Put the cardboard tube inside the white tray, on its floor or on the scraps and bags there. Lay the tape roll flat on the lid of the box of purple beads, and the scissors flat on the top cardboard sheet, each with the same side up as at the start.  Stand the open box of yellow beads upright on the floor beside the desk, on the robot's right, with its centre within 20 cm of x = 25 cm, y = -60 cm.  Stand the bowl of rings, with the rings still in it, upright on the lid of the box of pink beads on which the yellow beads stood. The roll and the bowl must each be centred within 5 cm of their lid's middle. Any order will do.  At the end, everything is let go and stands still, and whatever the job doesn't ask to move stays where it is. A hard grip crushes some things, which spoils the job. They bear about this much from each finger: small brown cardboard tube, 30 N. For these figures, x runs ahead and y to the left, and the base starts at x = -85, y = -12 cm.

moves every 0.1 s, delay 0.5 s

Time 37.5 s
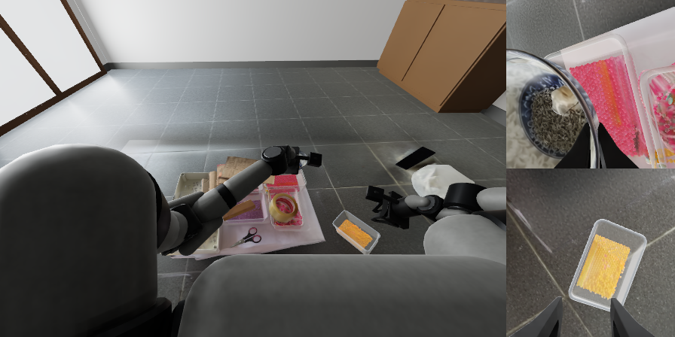C546 R607644327476593528547485587033e623528261 L542632371536587532481541411004e462587289

L500503501
L501499502
L501500502
L501500502
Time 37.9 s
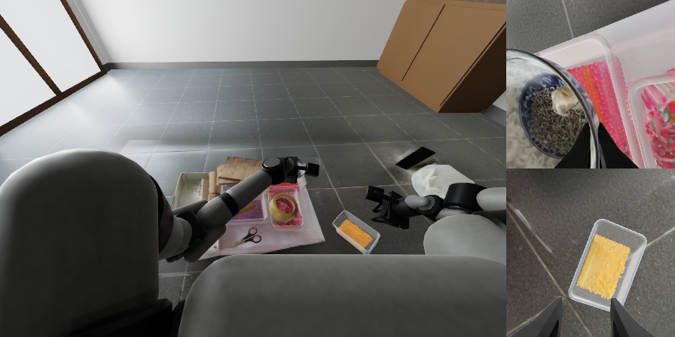C546 R607644327476593528547485587033e623528261 L542641370537587532481541411004e464589287

hold
hold
hold
L499501500500501500524
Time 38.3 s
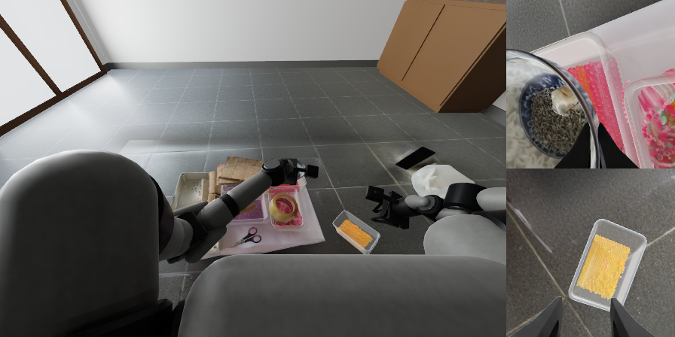C546 R607644327476593528547485587033e623528261 L542643370537587532481540411004e465590287

L499501500500501500524
L499502500500500500518
L499503499
L499503499
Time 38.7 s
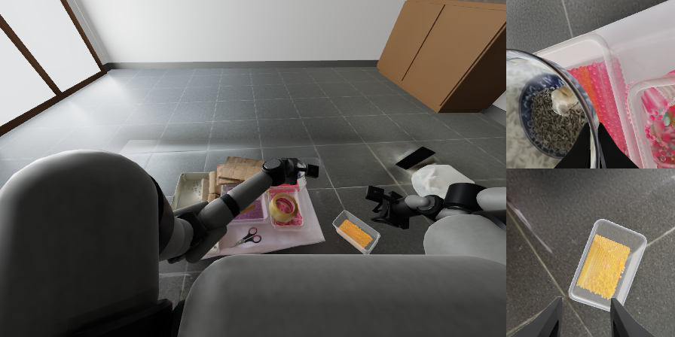C546 R607644327476593528547485587033e623528261 L542643370537587533481541411004e465590287

L499503499
L499503499
L496495496
L493487494
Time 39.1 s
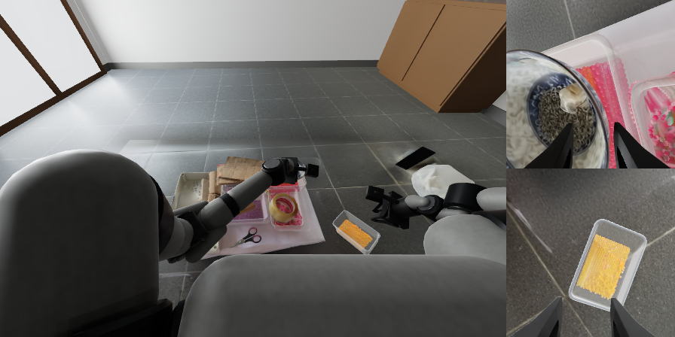C546 R607644327476593528547485587033e623528261 L543642371537587533481542411027e465590287

L480475485499500501506
L467468477499500501506
L451474470500499501517
L440485465499499502514
L439501464494491502511
L444508465490483501500
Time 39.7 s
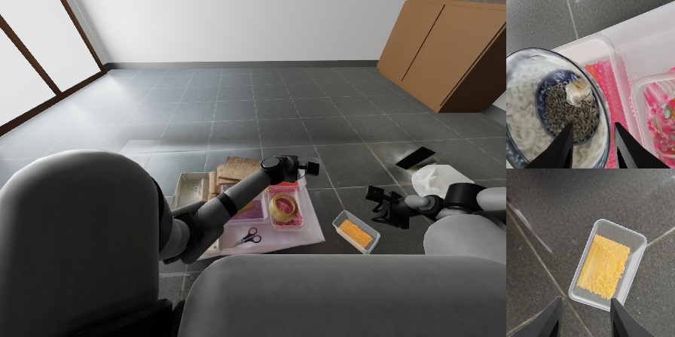C546 R607644327476593528547485587033e623528261 L541637369538586533481543412028e461589286

L453512465487478499500
L454514466487475499500e480496479
L455516467487474499500e482496480
L454514469488475500500
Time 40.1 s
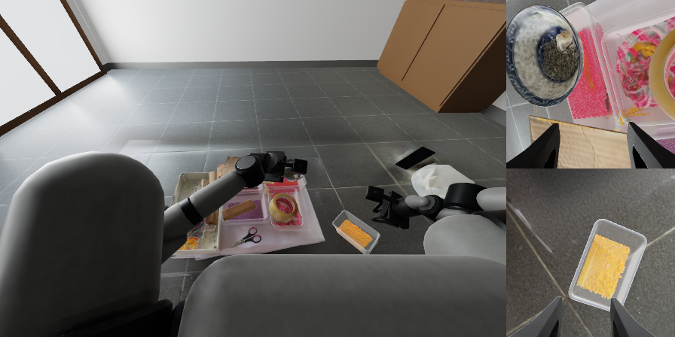C546 R607644327476593528547485587033e623528261 L523624358538586535482544412046e443586278

L459514472489477499500
L464515473489478499500
L475518481493488499517
L484518491497497500517
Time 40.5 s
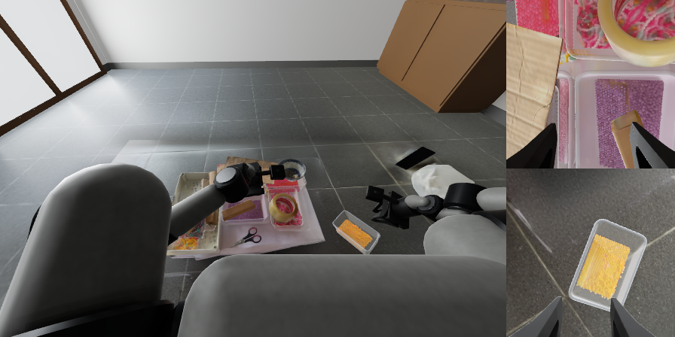C546 R607644327476593528547485587033e623528261 L504628345528591531513529405049e432585268

L492511496499500500509
L498506496
L500502499
hold
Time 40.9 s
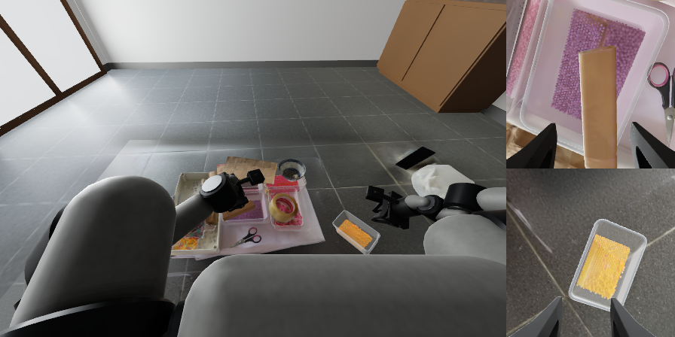C546 R607644327476593528547485587033e623528261 L488632335520594526543515411053e428585260

hold
L501509501
L503517503
L504528505
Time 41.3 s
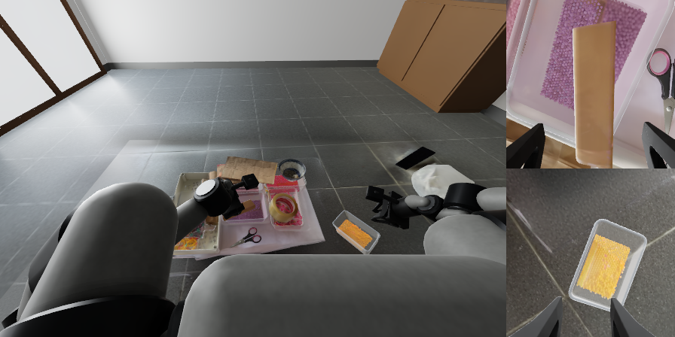C546 R607644327476593528547485587033e623528261 L485636334520595524544514411065e427586257

L507532506500501500500
L507526505500501500495
L505517503500500499495
L503508503501500499492
L501504501500500500492
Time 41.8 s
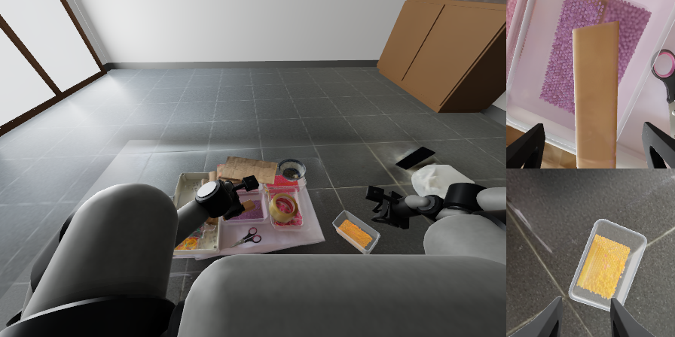C546 R607644327476593528547485587033e623528261 L485639335520595525544514411065e429587256

L500502500500500500492e499499504
L500502501500499500492
L500502500500499500492
L499502500499500501492
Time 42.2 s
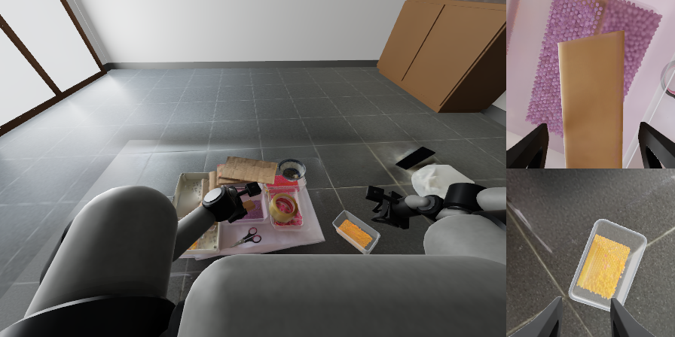C546 R607644327476593528547485587033e623528261 L487648336520595524543514411059e432591255

L499501500499500501492
L499501500500499500492
L499501500500499500492
L500501500500500500492
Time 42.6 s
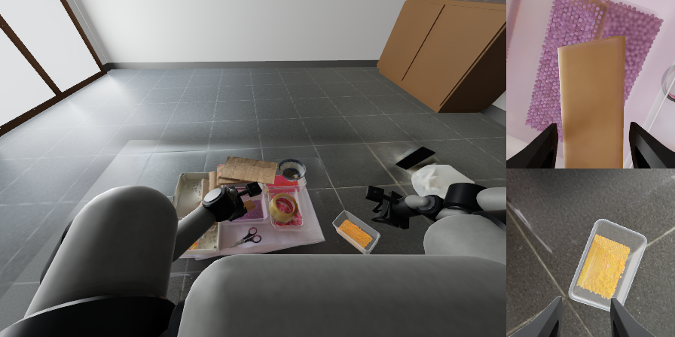C546 R607644327476593528547485587033e623528261 L488648337521595525543514411046e432592255

L500501500500500500493
L501501499500500500495
L501501500500500500495
L500496499500500500506
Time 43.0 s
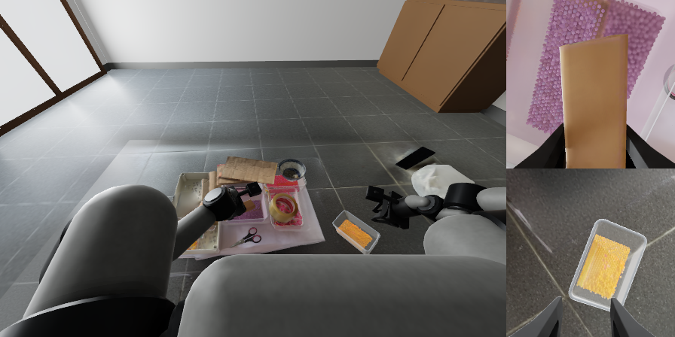C546 R607644327476593528547485587033e623528261 L487649337520595525543514411033e432591256

L501491499
L501481500
L500472501
L499475502
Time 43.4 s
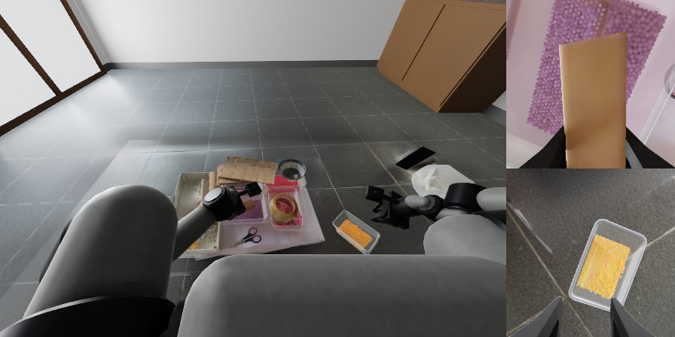C546 R607644327476593528547485587033e623528261 L487649337520595525543514411031e432591256

L499484501
L500494498
L501499498
L501501498
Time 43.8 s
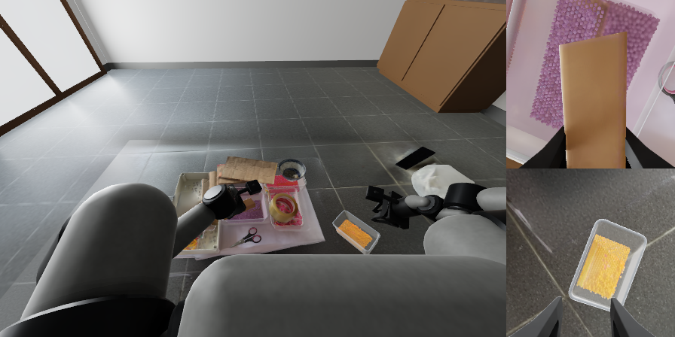C546 R607644327476593528547485587033e623528261 L487644336520595525544514411030e431590257

hold
hold
hold
hold
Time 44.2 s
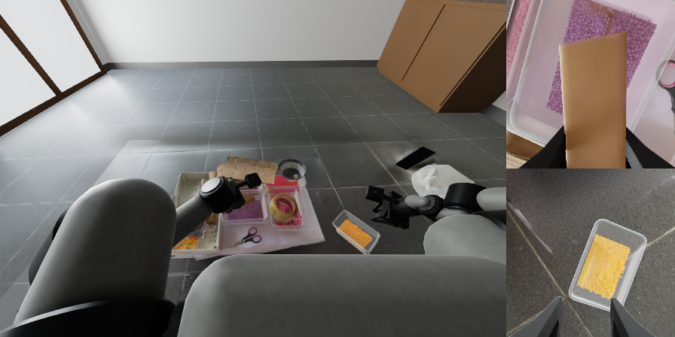C546 R607644327476593528547485587033e623528261 L487638337520595526543515411030e429586259

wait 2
L496497501500497500500
L492492503500494500500
L483481508500486500500
L475472512500480500500
R492501498 L467473517502477500500
R484502495 L461480521504478497500
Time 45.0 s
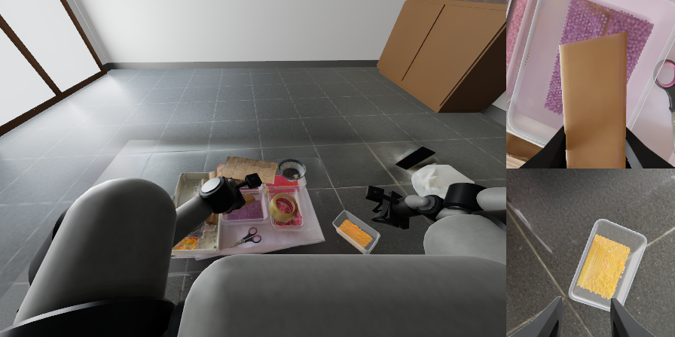C546 R607644327476593528547485587033e623528261 L487638336520595525544514411030e429586260

R486499496 L477490508499484500500
R471497492 L475498508497482501500
R455497487 L465498516497476500500
R433499479 L451498523498470500500e552522507
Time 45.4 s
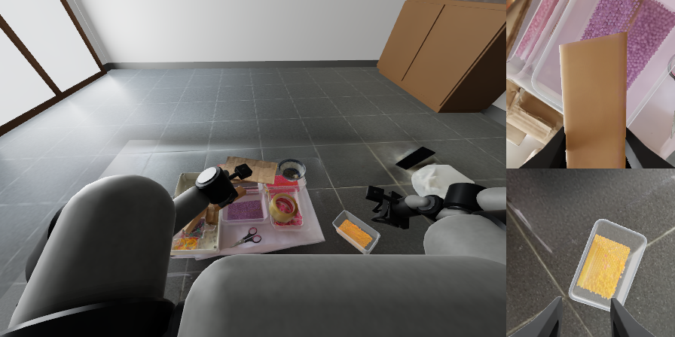C546 R607644327477593528547486587033e624529260 L478630340513595528562514423030e429585261

R433502479e492573445 L451501524498469498500e552515517
R432504477e481575451 L452507523499469498500e548509523
R423501483500502504500e473564475 L460510521500472499500
R422488502503494502500 L472525518500481499500
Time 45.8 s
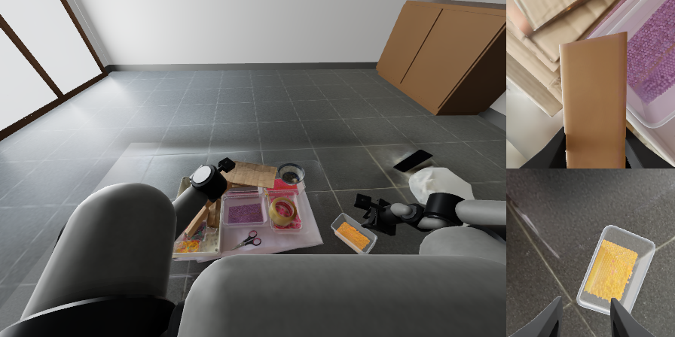C546 R596652326477594527547486587033e624542257 L463633347506594533579516441030e435593260

R432485511503487498500 L479541515500489499500
R433488510501481496500 L496556506500496498500e556503508
R433488512501478495500e473509553 L506560499e543500504
R433486515502477495505e469504561 L510547499
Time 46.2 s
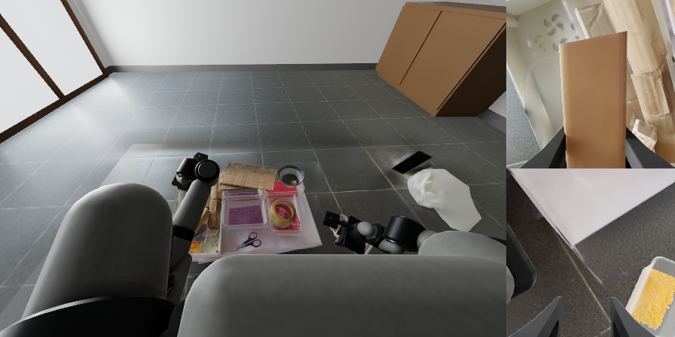C545 R569656318477595523546489588033e620563248 L442635361492595531597515479030e453598271

R433485518502477495505 L505531499
R431486517501477495506 L501518500
R428487513501477496500 L502513502
R436496511501481497500 L502508501
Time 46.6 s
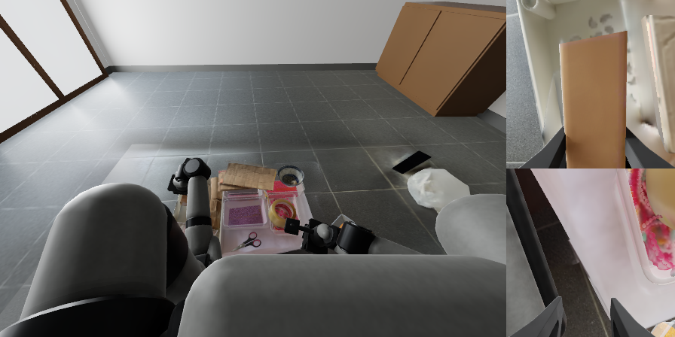C545 R540654315475596515525491596033e609577256 L433650366487594531599516494030e471601277

R444506508501484497500 L500502501
R467514505501491498500
R485516501500497500500
R497510502
